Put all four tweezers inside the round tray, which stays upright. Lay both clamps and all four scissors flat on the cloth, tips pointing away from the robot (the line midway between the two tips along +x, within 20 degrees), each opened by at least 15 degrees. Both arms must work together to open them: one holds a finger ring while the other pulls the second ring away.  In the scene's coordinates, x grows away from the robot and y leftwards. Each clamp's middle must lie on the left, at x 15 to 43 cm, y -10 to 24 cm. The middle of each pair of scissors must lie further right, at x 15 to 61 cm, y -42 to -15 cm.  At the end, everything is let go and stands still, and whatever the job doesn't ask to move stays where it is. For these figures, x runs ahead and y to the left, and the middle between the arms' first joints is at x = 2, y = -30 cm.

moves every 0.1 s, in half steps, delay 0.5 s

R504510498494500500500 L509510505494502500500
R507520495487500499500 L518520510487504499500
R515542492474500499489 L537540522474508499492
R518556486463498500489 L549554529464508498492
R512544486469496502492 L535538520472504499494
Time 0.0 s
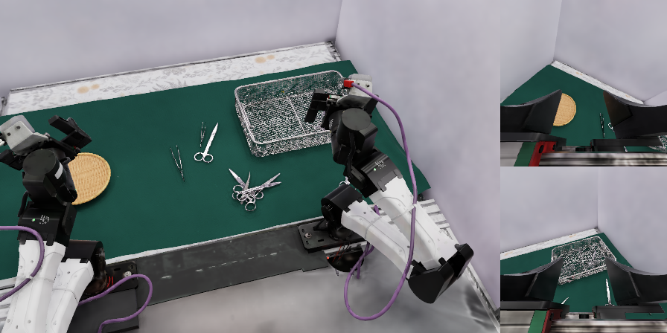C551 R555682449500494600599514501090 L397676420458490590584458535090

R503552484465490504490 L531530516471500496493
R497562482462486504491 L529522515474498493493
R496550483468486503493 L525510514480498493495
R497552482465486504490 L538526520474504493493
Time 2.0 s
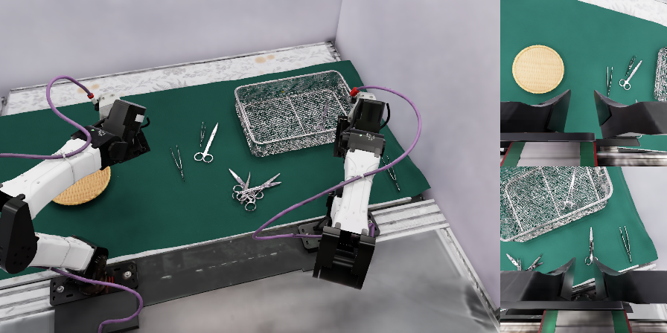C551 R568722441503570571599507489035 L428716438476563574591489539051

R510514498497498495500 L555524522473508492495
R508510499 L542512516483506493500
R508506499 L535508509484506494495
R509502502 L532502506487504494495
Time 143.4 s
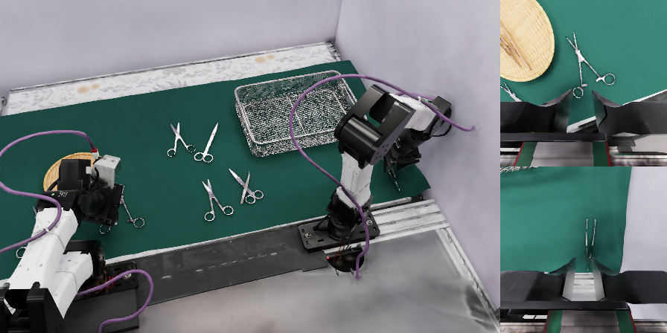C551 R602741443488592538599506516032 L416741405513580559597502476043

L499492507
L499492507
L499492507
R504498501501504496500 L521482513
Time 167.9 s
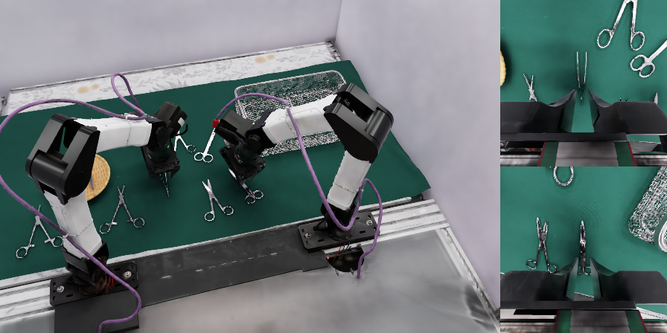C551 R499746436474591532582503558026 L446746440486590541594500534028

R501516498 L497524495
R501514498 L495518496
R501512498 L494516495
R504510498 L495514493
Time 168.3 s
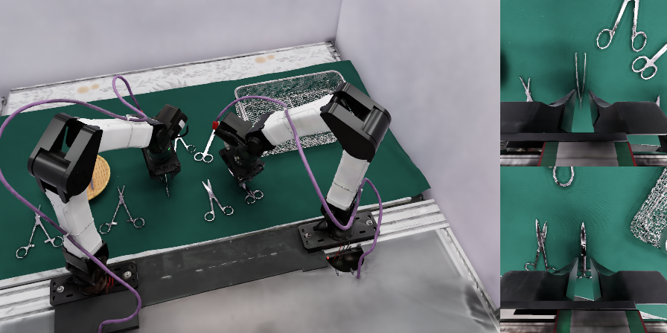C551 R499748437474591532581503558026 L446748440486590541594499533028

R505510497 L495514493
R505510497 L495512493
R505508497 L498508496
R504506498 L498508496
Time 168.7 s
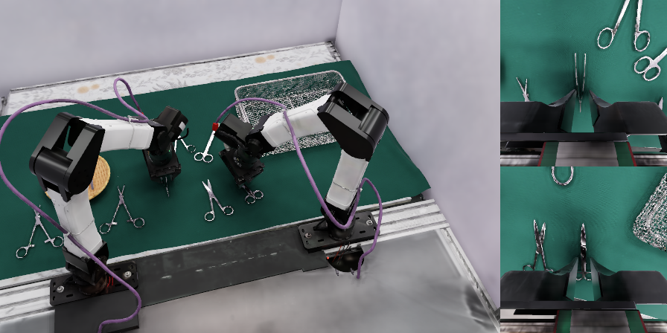C551 R499749437473591532581503558026 L446750440486590541594499533028

R504506498 L497508495
R504506498 L497508495
R504506498 L497508495
R504506498 L497508495
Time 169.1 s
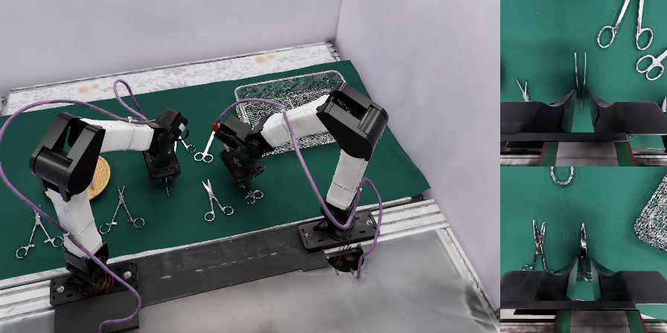C551 R499749437473591532581503558026 L446750440487590542595499532028

R504506498498500499474 L497508495497498497472
R504506498498500499474 L497508495497498497472
R504506495497500497484 L494508492496498499483
R505506494496498499490 L491508489496498502494
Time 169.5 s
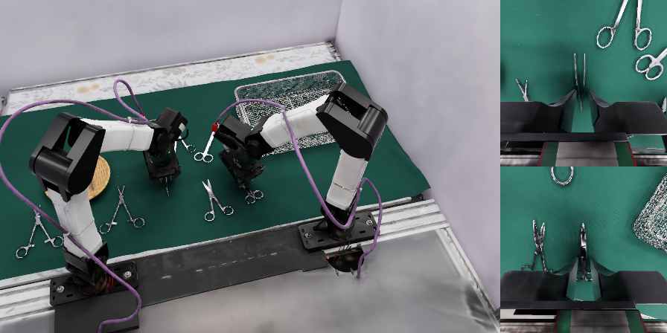C551 R499749437474591533581502558026 L446750440487590542595499531028

R505506494496498499490 L491508489496498502494
R505506494496498499490 L491508489496498502494
R505506494 L491508489
R505506494 L491508489
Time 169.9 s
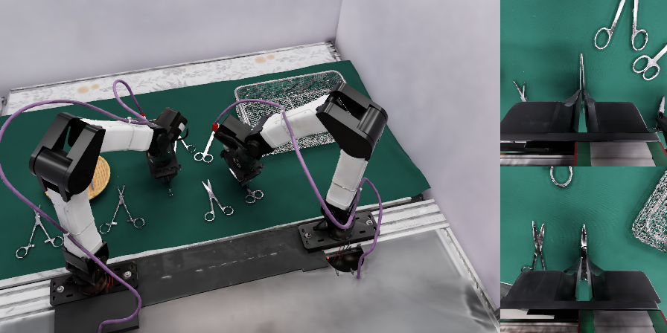C551 R499749437474590534582502558010 L446751441488590543595498531007

R505506494 L491508489
R505506494 L491508489
R490484502502498507490 L500486503504498498494
R475462510507498517490 L507466517512498492494
R464432516512498526490 L513434530523498486494
R452400522516498536490 L520404541533498481494
R456404520516498533490 L519408538531498482494
R461422517512498526490 L518430531525500487494
R470446513507498519490 L513458522515500492494
R473458513505498515490 L510472516510500495494
R473458513505498515490 L508474515510500495494
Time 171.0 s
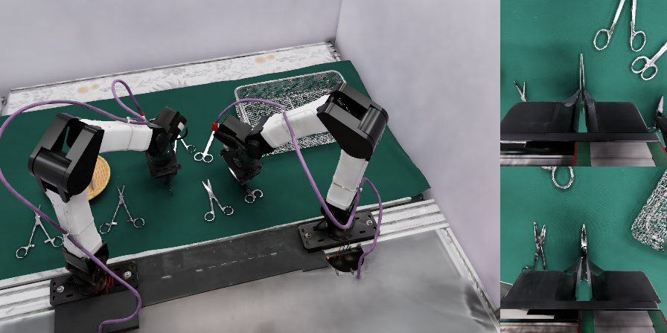C551 R498748438472589535582503558010 L447749441490589545595495531007

R471458512505498515490 L508474515510500495494
R460460510505504512490 L488464514508500497494
R452468506502510510490 L468458509507500495494
R445482499499520502490 L438460504501500498494
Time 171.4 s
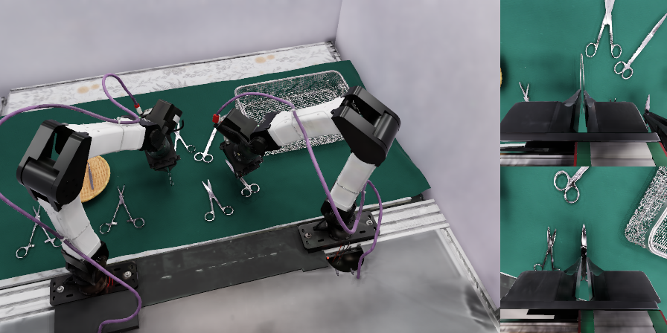C551 R496742439466586539581506558010 L448742444494585552595488530007

R446504495495526493490 L419472495496500502494
R454522494492532485490 L412492482488502505494
R460526497492536482490 L410504472483504507494
R460520500493540483490 L411512465481506507494
R459518498495542482490 L410512463481508507494
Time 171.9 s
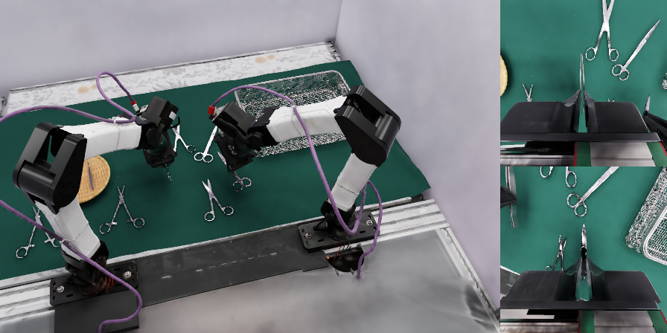C551 R489736440460582541581511557010 L446738446495583555594485531007

R460520497495542482490 L411510465481508507494
R463522497493542481490 L413508466482510505494
R469524496492542479490 L416508466482510505494
R471524496493542478490 L417506467483510504494
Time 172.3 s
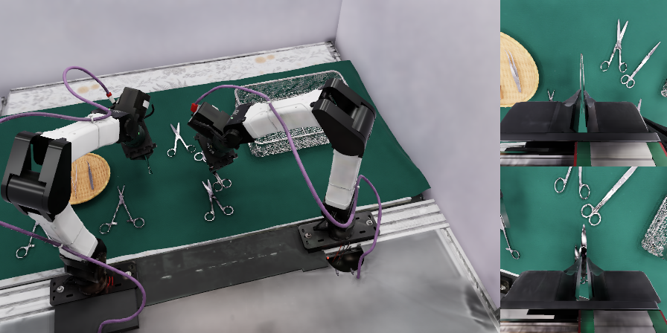C551 R478736439465584542587512547010 L431734448492583555593486534007

R473526495493542478490 L419504468483510504494
R477526493493540478490 L419502471485510502494
R487532494493538475490 L419506477485510502494
R498536493494534476490 L427510483487510502494
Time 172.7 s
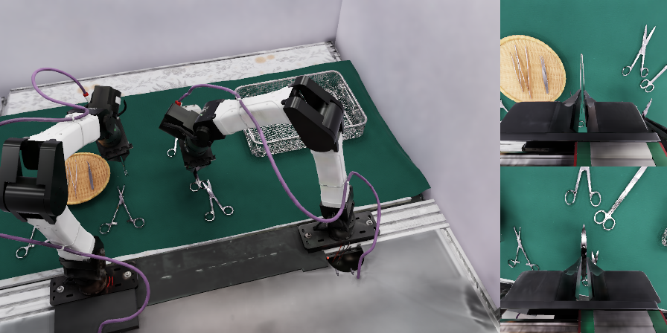C551 R465735439474586544594512532010 L416734446488585551593491536007

R508538494496530475490 L437514490489512501494
R519536493497522476490 L456516496490512499494
R524542494499516477490 L476524500493510499494
R527546497502510480490 L489526506497510497494
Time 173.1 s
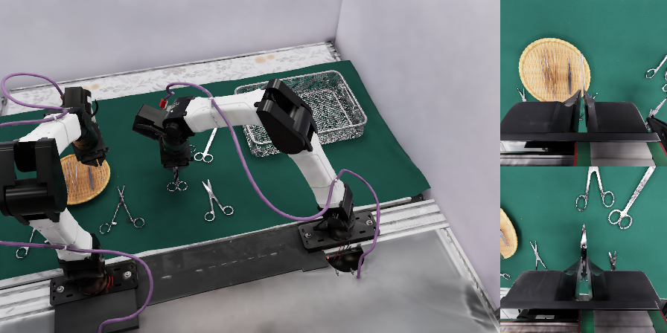C551 R454736439483589543598512515010 L401735442486588545593496537007

R525548498503506481490 L498530509500508497494
R523548499502504483490 L498534509500506497494
R521544500503502484490 L500536500
R520542502505502486490 L503538497495502496494
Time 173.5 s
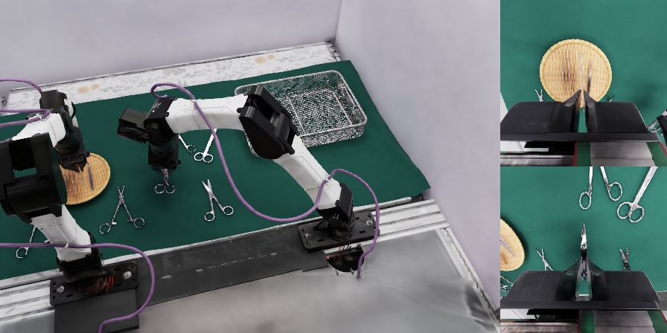C551 R449739438490591541600509502010 L390737439485590541593499537007

R520542502503502487490 L504536495497502495494
R523544501503502487490 L505534497497502495494
R526546501503502484490 L507534495497502495494
R530550500503502484490 L507532495495502496494
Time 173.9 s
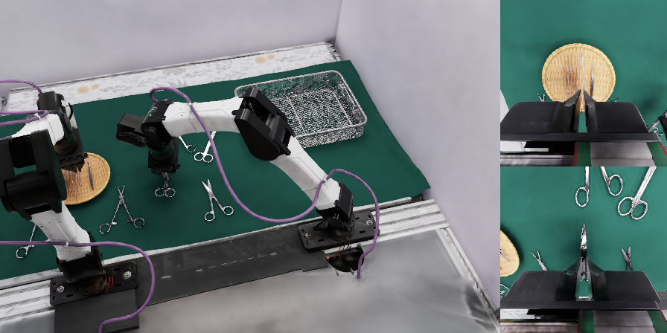C551 R449742437494591540600507500010 L388739440485590542594500534007

R530546500503502484490 L507528495495502496494
R530542500503500484490 L507526495494502495494
R530536500503500484490 L508522494494502495494
R530536500503500484490 L507522492494502495494
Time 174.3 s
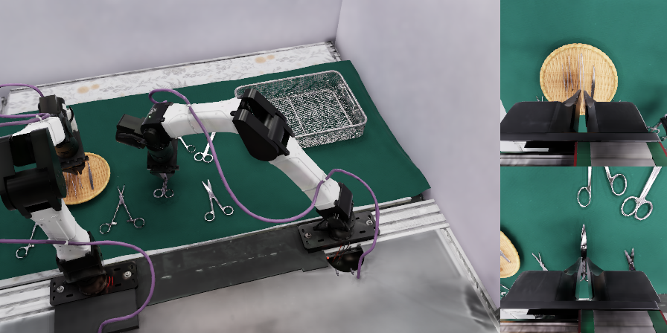C551 R448743438493591540600508499010 L388741440485589542594500534007

R531536498503500481490 L507518492495502496494
R533536499503500481490 L507518492495502496494
R530530500502500483514 L507516492495500496515
R527522497502500486512 L505512494495500496515
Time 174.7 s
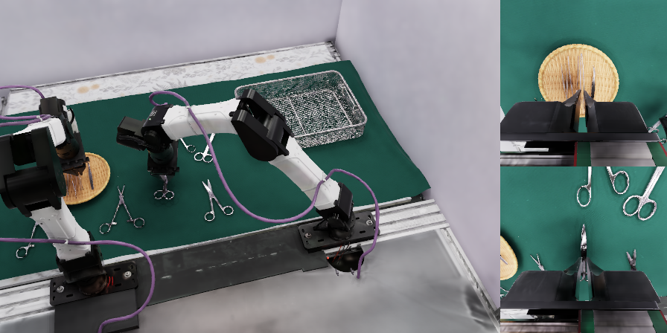C551 R448745438493591541600509499010 L388743441485589542594500534007

R520510499501500490511 L503506497500500497514
R511500499
R506500500
hold
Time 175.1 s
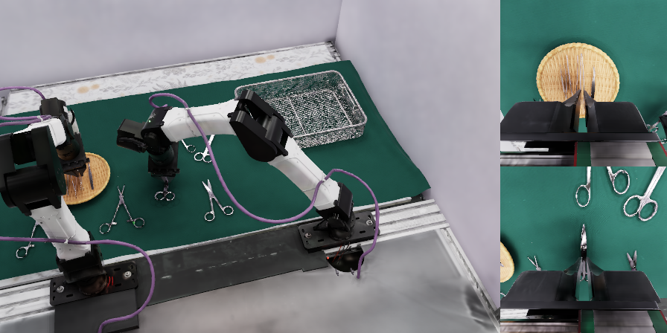C551 R449747438495591541600506499011 L388744440486590541594500533007

L500496503
L500496503
L499496502
hold
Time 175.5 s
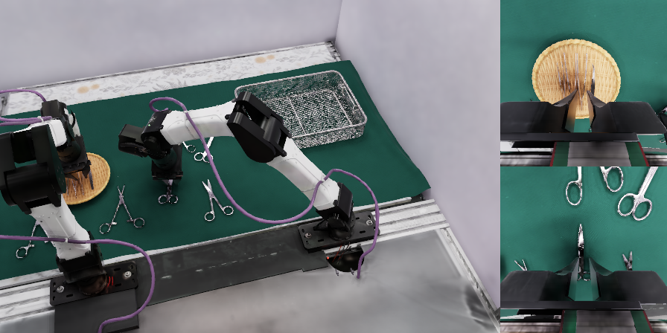C551 R451749438499591542600501499022 L388746440487591540594499533021

hold
hold
hold
hold
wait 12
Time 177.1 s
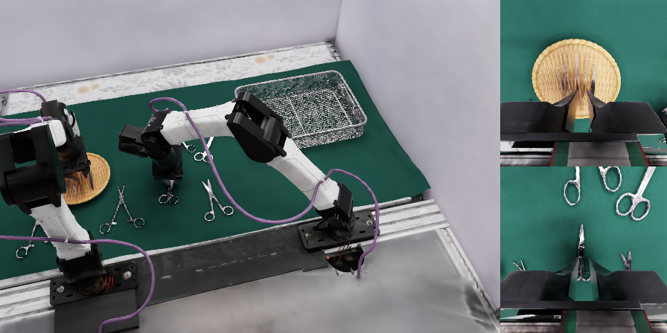C551 R452749438500591542600500499022 L388745440487591540594498533021

hold
R492476501502500507500 L499478507506500502500
R485454502502500513500 L497456516514500505500
R483428498504494520500 L496418520522500509500
R481400494506488527500 L499390523526500510500
R484400488504474525500 L515412510523512507500
R490410484501460520500 L531444498519524506500
R496436475501448511500 L544486486513538503500
R502464470497442503500 L555516479509548502500
R508476464497438500500 L560526481509554502506
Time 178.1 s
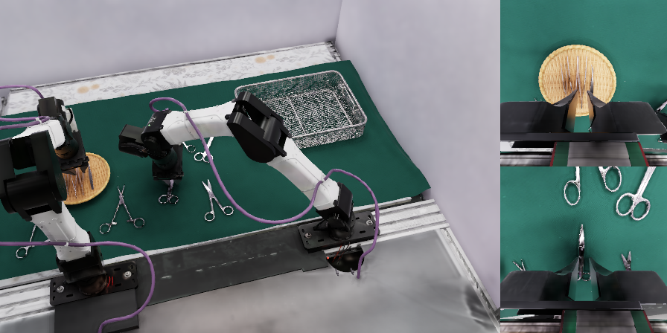C551 R452748438499591542600501499022 L388739441485587547594498533021

R506472463499436502500 L562518488514558502506
R502464462500436506500 L566512491518560500506
R496458465501436508500 L568508493521560500500
R494460468501436508500 L569510491521560500500
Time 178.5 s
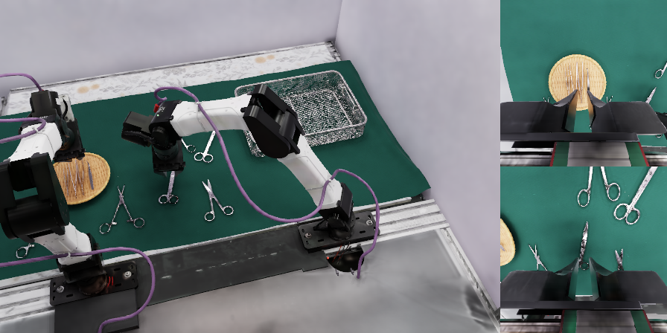C551 R452739437488590542599506514022 L390728441486579559597498525021

R493466472502436507500 L570512490521562497500
R498476469502440507500 L570512490520562496500
R501484466502444507500 L570512490521562494500
R499498467502458510500 L570512487521562492506
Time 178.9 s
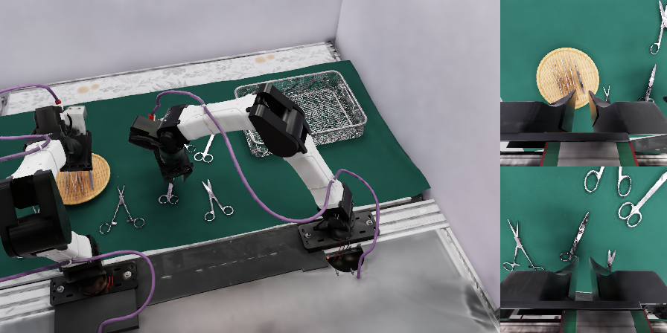C551 R456741433484592536592501539022 L398731437501576565600498502028

R493506472501472514500 L571512485521562492506
R485498481501482517500 L571510483521562489506
R479486487501488517500 L568510483519562487500
R473470492500492518500 L568510480520562486500
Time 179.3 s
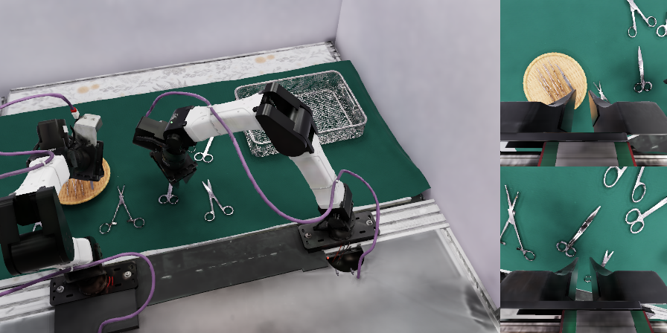C551 R458741430478593530579498562022 L406733434519570569597498476028

R475468492500494518500 L569512479519562485500
R480468490500494516500 L572516473515562483500
R481468491500494516500 L573518471512562481500
R484470491499494513500 L573518468511562478506
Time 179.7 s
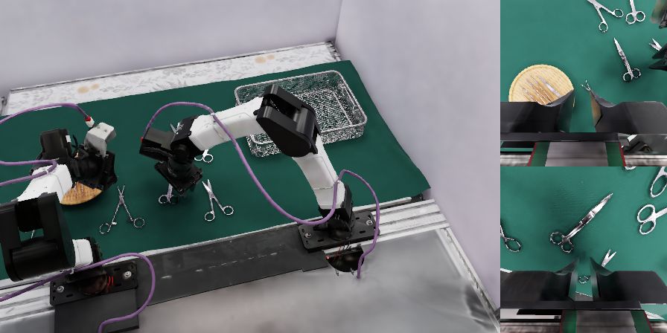C551 R461746427477593528571496571022 L415735431539563567587498451035

R490480494499496510500 L574518464510562477506
R495494496 L575516460508562475506
R501506498 L571510461506558476500
R503508500 L562502469504548477500
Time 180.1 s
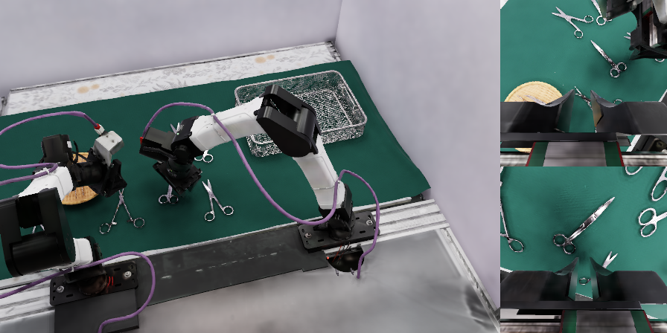C551 R459745427474593528570498572022 L422736429558556560572501430035

R503506500 L552492477504540480500
R502506501 L546488481506536481500
R502506501 L546490481502532480500
R502506501 L543492479499530480500
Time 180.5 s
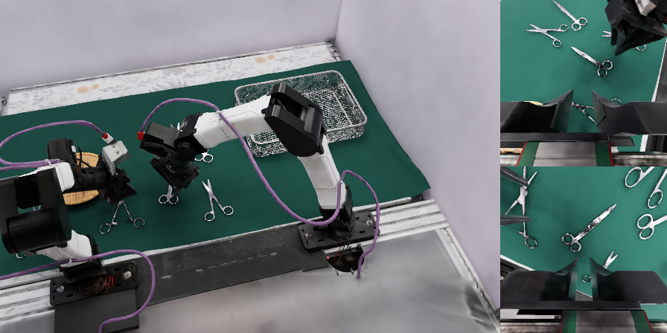C551 R457741426468591527568503573022 L429740425574549545552500414042

R502506501 L537490482497524482500
R502506501 L534488482497522482500
R502506501 L534490482496522480500
R502506501 L531490482495518482500
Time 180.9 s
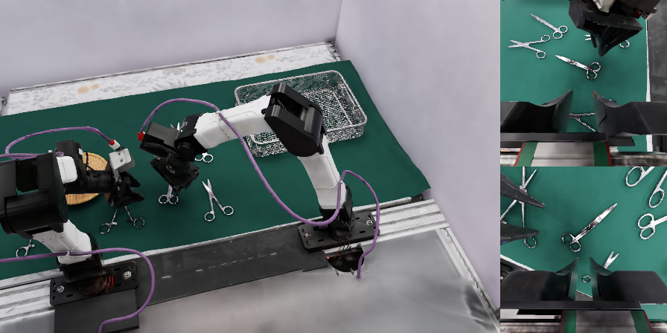C551 R457741426468591527568503573022 L434741423583545533536501407043

R502506501 L530490484493516483500
R502506501 L527486484493514483500
R502506501 L525486487492510485500
R502506501 L522488487492508485500
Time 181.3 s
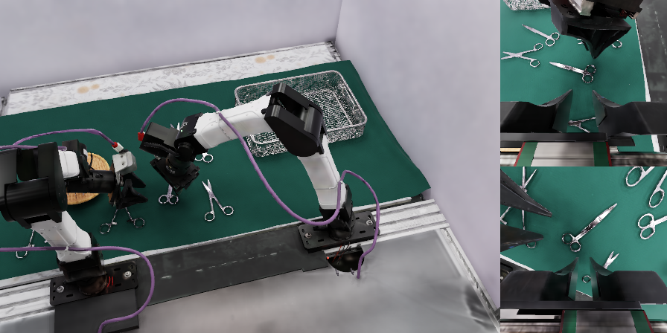C551 R457741426468591527568503573022 L437742422587542525526503404043

R502506501 L519488487491506486500
R502504501 L519488487491506486500
L519488487489504485500
L518488489489504485500
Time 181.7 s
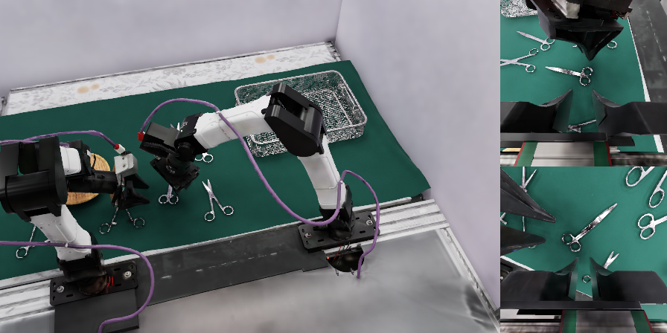C551 R457741426468591527568503573022 L439742421589540520521504402043

L516490490491504489500
L511492494494502492500
L507494495
hold
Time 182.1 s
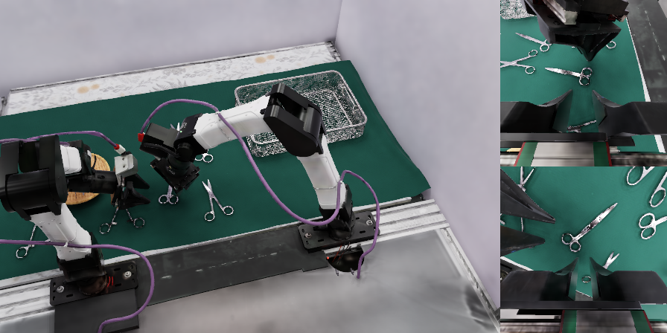C551 R457742426468591527568502573022 L439742421590540519519504402043

hold
hold
hold
hold
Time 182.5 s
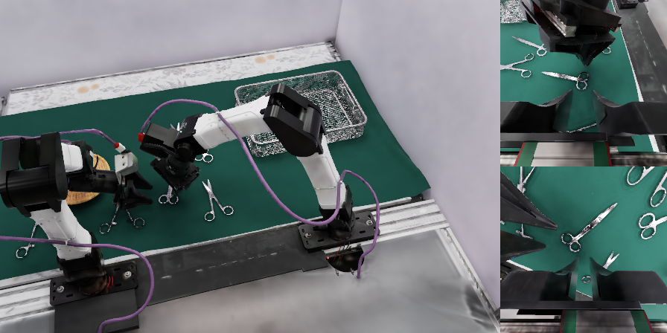C551 R457742426468591527568502573022 L441741420592536516518500402043

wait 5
R489508504 L514510505502504501500
R481514507 L530516508502508501500
R479514506 L530518508499508502500
R478514507 L526526507
R479508506 L514532505496500502500
R476506506 L514534502
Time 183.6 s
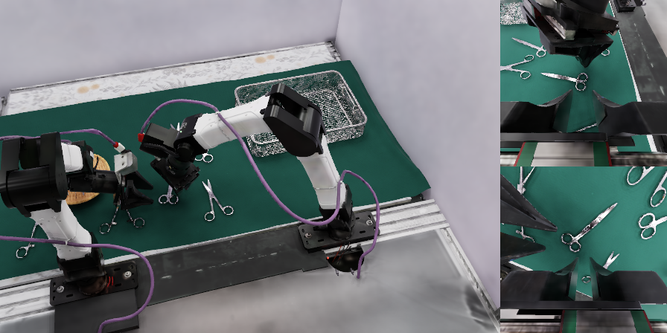C551 R457742426468591527568502573022 L442740420592535516517499402043

R473508506502500507500 L514536496
R476502506502500507500 L508528494
R479504506502500507500 L503526497
R480506504502500507500 L500526497
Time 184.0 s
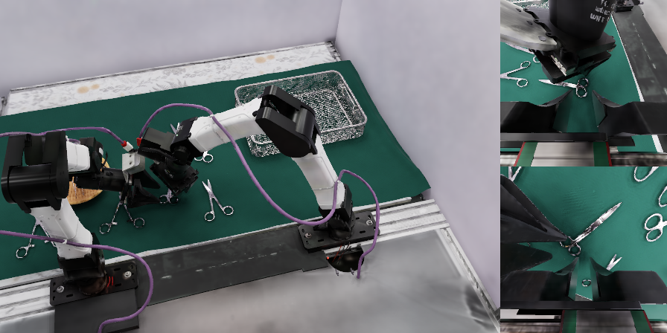C551 R457746426471592526568501573022 L446742421593534512513500401043

R482508505502500507500 L501528493
R485510505 L499530489
R488514505 L501528487
R490514502 L499522489
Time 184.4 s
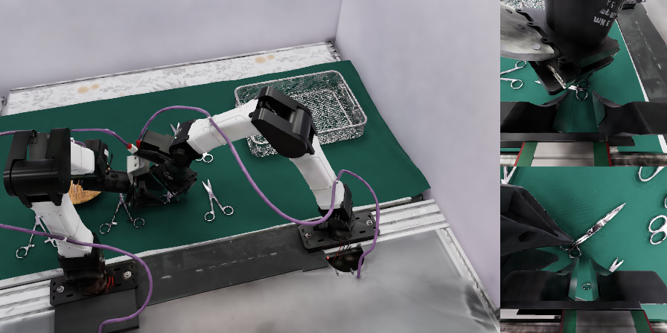C551 R456748426471592526568501573022 L448745422593534512513499401043

R494512500 L501518487
R497510500 L499516489
R499508502 L501514487
R499506502 L501514487
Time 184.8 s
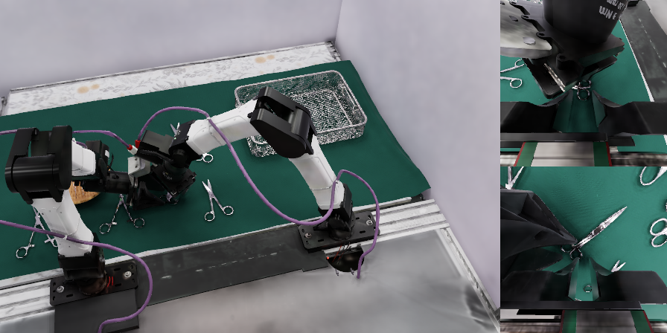C551 R454749426470592526568502573022 L448747423593534512513499401043

R499506502 L501514487
R500506500 L501514487
R501506498 L498510493
R501506498 L497508497
